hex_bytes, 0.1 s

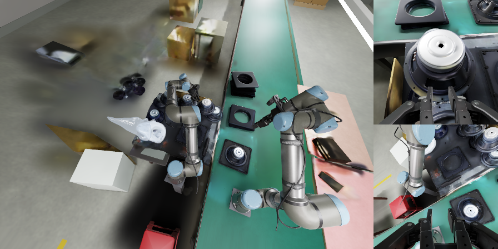R 408 700 453, -50 87 6, 65 32 69, 32. L 130 1140 1049, 53 82 -21, -38 1 -93, 32. Camera 1304, 1 84 55, 100 -1 0

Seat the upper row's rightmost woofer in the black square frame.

9789A98F67E88227A0A1C800800800800800800A15
